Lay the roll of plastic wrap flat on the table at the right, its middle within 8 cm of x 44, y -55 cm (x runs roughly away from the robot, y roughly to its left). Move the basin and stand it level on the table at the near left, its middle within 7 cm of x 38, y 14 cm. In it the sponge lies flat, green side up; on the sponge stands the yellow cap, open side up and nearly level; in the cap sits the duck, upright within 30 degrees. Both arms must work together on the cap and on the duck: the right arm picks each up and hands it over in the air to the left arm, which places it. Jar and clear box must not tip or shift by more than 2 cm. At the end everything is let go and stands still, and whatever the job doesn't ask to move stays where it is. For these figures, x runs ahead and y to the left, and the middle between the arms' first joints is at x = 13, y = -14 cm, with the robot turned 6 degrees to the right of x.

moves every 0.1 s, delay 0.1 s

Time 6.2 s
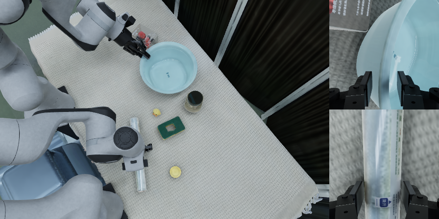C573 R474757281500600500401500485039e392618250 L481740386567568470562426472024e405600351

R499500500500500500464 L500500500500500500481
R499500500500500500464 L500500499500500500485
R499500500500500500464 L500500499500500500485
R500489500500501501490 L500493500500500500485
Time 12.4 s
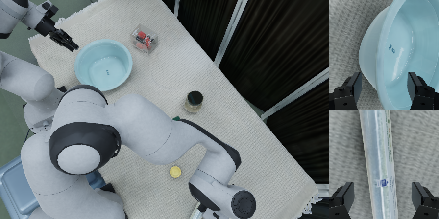C573 R548745239495600502421495561062e460617278 L403731391565570469562428469050e370595335

R498488499503515511500 L517492481503506507500
R496491501503514511500 L526500476503505507500
R494492501503514510500 L526502478504504506500
R495496501501509507500 L517501487503502504500
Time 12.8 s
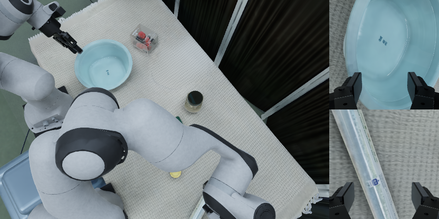C573 R546740239480597511438479576062e465617276 L408727385556576467565435461050e366596319

R495497501501509507500 L518501486503502504500
R491498503502512509500 L522502483503503505500
R492498501502509508500 L521503483502503505500
R494498500502509507500 L523503481503503505500e618523457
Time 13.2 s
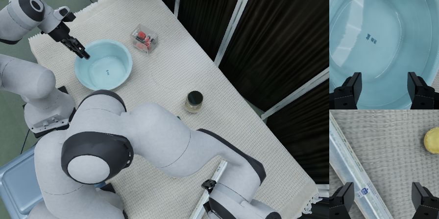C573 R543738240470594519457469585062e469617274 L417727379550580467566440455050e375598310

R490499503502512509500 L530505474504504506500e653564429
R493500502502507506500 L524507477503503506500e630562439
L515515480501501507500e605553458
L505522485499500507500e576538482
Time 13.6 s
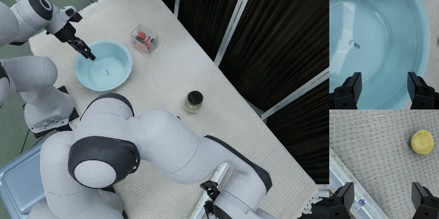C573 R540737240465590525469464588062e472617273 L425723375549581468564442450050e400605296

R498501502 L499520491499499505500e544521498
L497511497e510502505
L498501501e484486507
Le474478509
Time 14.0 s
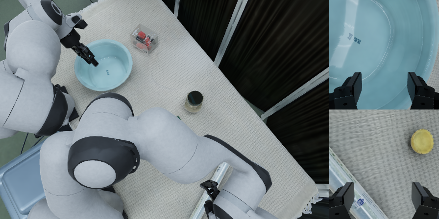C573 R540737240465590525469464588062e472617273 L426728372545583467566444450050e422619290

L498501500e475478509
L497501500e476479509
L497501500e477480509
L498501499e477480509
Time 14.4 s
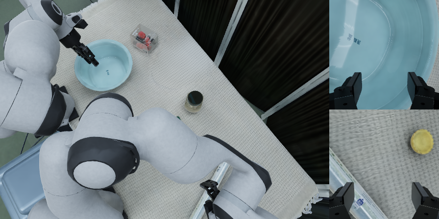C573 R540737241465590525469464588062e472617273 L426728372545583467567445450050e422618290

Le477480509
Le477480509
Le477480509
L500500500e509509497
L505498498499501501500e504505496
L512495494497504502500e492496497
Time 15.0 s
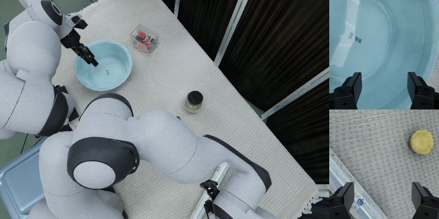C573 R540737241465590525469464588062e472617273 L425728372544584467567445450050e422619289

L519493492496506504500e475482500
L522491490495507505500e468478503
L524489488495508506500e464476506
L527488486495510507500e461475511
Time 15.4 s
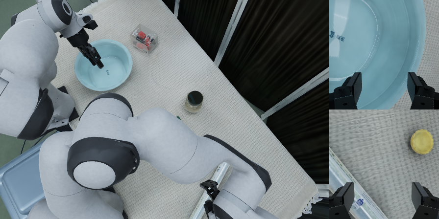C573 R540737241465590525469464588062e472617273 L432726368537584460566446448050e416616289

L530486486497511509500e459474516
L532485485498511510500e459474523
L534486484499510510500e461475530
L536488483500510510500e467476538
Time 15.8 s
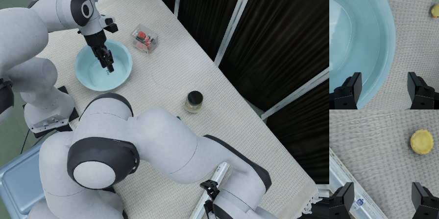C573 R540737241465590525469464588062e472617273 L444720362519585451563451440050e400606294

L538490483502510510500e475479544
L540492482504509509500e483483547
L542495480505508508500e492487549
L543500478506508508500e503491549
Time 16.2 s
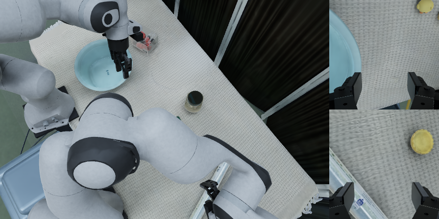C573 R540737241465590525469464588062e472617273 L462716353497588453559464428050e390597313

L546504476507507507500e514495547
L547507473508506506500e523499542
L545512470509505505500e529503535
L544516467510505504500e534507527
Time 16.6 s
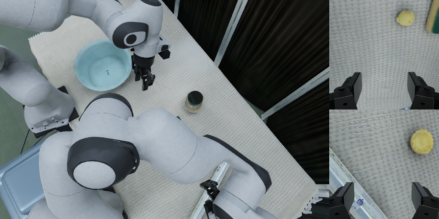C573 R540737241465590525469464588062e472617273 L479717343485591462554475420050e394595329

L542519465509504502500e538510519
L538521464509503501500e538512512
L533523464509503500500e537514504
L529523463508503500500e535514499
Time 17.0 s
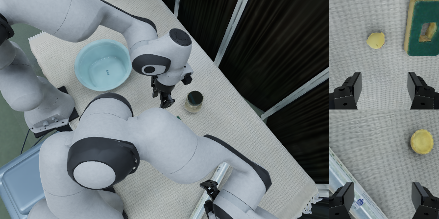C573 R540737241465590525469464588062e472617273 L498725325480595478548490413050e410599337

L525522466507502499500e531514495
L520520472506501499500e526513494
L514517477505501499500e520511493
L510512483504501499500e514508494
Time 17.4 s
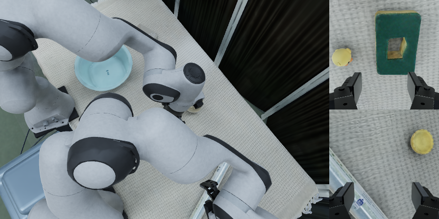C573 R540737241465590525469464588062e472617273 L507734311481597488546498411050e422605335

L507507491e508505496
L502503498e503502499
hold
hold
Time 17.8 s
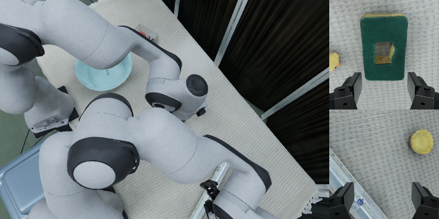C573 R540737241465590525469464588062e472617272 L509736307481598490545500411050e425606334

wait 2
R501499500e499499500
R503495502500502499500e496497499
R505488505501503497500e492494497
R506481509503504496500e487490495
R506477511505506495500e484487492
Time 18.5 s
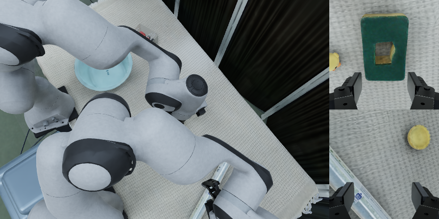C573 R542734242468591527471464589062e470615271 L509736307481598491545500411050e425606334

R507473511506507495500e483485489
R507469512507508495500e480484486
R506467515508509496500e479482483
R504466516510510497500e478482479
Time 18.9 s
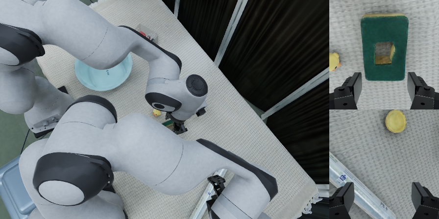C573 R545724246476590536477459588062e464610267 L509736307481598491545500411050e425606334

R502466515511510497500e478482475
R501467513513511499500e480482471
R499470512514513501500e483483468
R498473511516513503500e486485465
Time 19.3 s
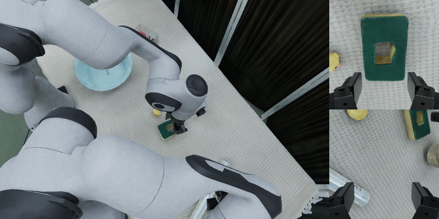C573 R546709253487582556492443582062e455601255 L509736307481598491545500411050e425606334

R496477509516513505500e489486463
R495483508517513508500e495489461
R494489507517513511500e500492461
R493496505517512513500e506494461
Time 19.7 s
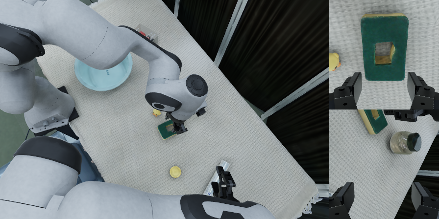C573 R544701256493565576514426565062e452596239 L509736307481598491545500411050e425606334

R492502504516512515500e510497463
R491508503515512518500e514500467
R489515502513512520500e518502471
R489519501511512521500e522505475
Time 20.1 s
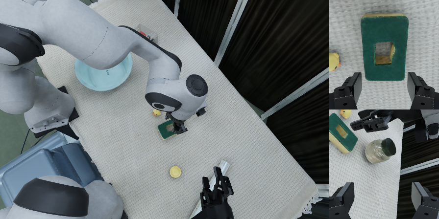C573 R540704258494544590546422542062e458595224 L509736307481598491545500411050e425606334

R488524500510511521500e524507480
R486527499508510522500e527508484
R485529497507510522500e528510489
R483530496504510521500e527510496
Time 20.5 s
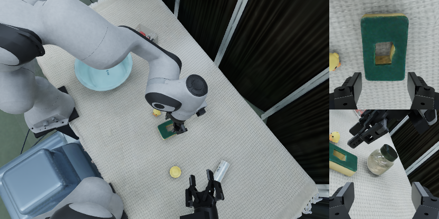C573 R533716258496530595576439522062e469598216 L509736307481598491545500411050e425606334

R482529495502509521500e525510501
R483528493501509520500e524510503
R484527490500508518500e524511504
R484525490499508516500e521511507
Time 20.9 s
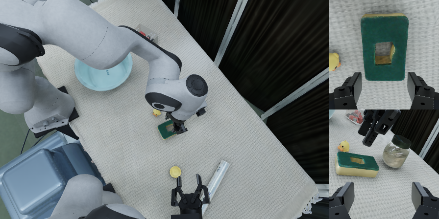C573 R524730255499528596594468510062e480603216 L509736307481598491545500411050e425606334

R485521490499507515500e518509509
R487517490498507513500e515508510
R490515489498505510500e512507509
R492512491497505508500e509505509
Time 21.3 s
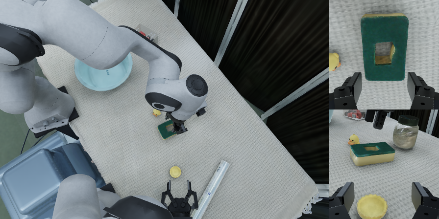C573 R516740251502531595600491501062e487607219 L509736307481598491545500411050e425606334

R495508492498504506500e507504508
R497504495499503504500e504502506
R500501497e502501503
R503499499e501500501
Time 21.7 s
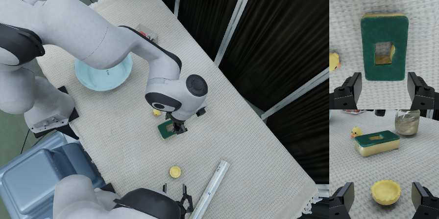C573 R512744248503534594600501497062e490609221 L509736307481598491545500411050e425606334

R504498500
R504498500
R504498500
R504498500
R504497500
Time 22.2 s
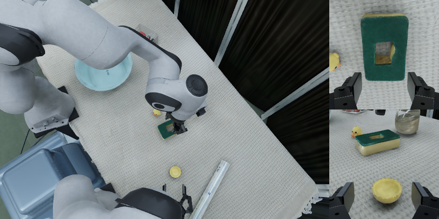C573 R512744248503534594600501497062e491609222 L509736307481598491545500411050e425606334

R502498500
hold
hold
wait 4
R501505504499500500510 L501508500500500500535
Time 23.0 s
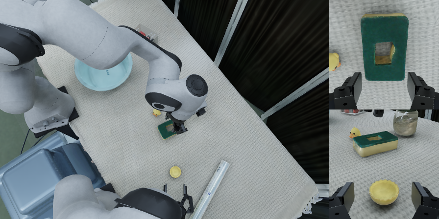C573 R513744248504534594600500496062e491609222 L509736307481598491545500411050e425606334

R501510508499500500510 L501515500500500500535
R501519516499500500508 L501527500500500500531
R501522519 L501529501500500500523
R502519516 L501523500500500500515
